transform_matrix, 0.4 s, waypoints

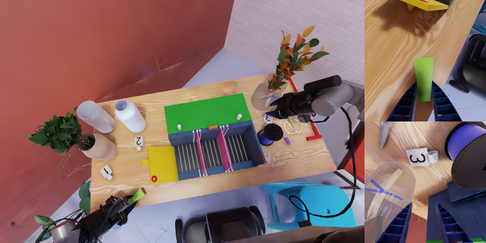R 482 -296 131, 33 20 -92, -71 70 -11, 43. L 207 413 38, 32 -55 -77, -87 -50 0, 24. Camera 199 138 895, 37 -2 -93, -19 -98 -5
right matrix: -0.620 -0.711 0.332 0.482 -0.691 0.695 0.197 -0.296 -0.371 -0.107 -0.923 0.131; gripper: 0.043
left matrix: 0.382 -0.868 0.316 0.207 -0.672 -0.496 -0.550 0.413 0.635 -0.003 -0.773 0.038; gripper: 0.024

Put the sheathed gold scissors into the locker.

right matrix: -0.922 -0.203 0.330 0.419 -0.192 0.979 0.065 -0.446 -0.336 -0.003 -0.942 0.045; gripper: 0.044
left matrix: 0.382 -0.868 0.317 0.207 -0.671 -0.496 -0.550 0.412 0.635 -0.002 -0.773 0.038; gripper: 0.000
